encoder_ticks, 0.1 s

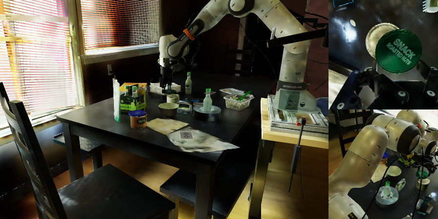R joints -7 45 1 -92 -5 137 5, 688 -70 95, -1 -2 -100, 10 99 -2, 81. Camera 200 1341 478, 32 -89 -32, -94 -34 0
1971,2559,2064,1004,1996,3602,2102,81

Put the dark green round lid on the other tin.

1942,2539,2076,973,2008,3614,2059,58
